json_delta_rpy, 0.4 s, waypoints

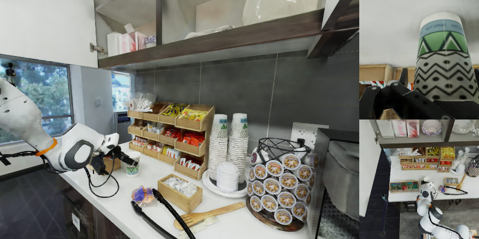R 671 227 73, 75 -14 -64, 18 98 0, 88. Camera 222 -412 435, 79 59 -16, 60 -80 2

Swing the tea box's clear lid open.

{"arm": {"position": {"x": -92.9, "y": 20.4, "z": 37.9}, "rotation": {"roll": -0.1, "pitch": -1.3, "yaw": -1.0}, "grip": 0.99}}
